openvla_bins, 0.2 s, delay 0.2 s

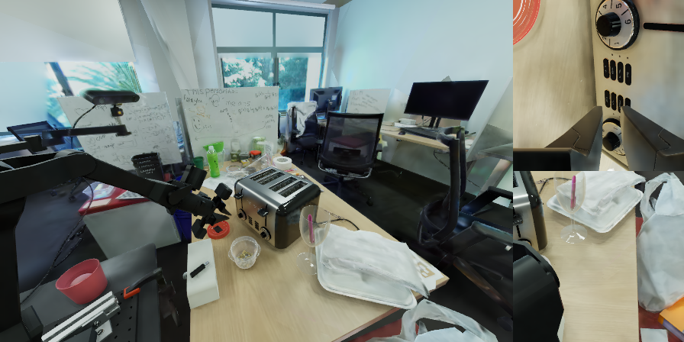R -103 160 605, 62 43 66, 53 -84 4, 10. Camera 523, -4 -90 -44

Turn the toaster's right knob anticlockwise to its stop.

135 131 124 106 115 112 0
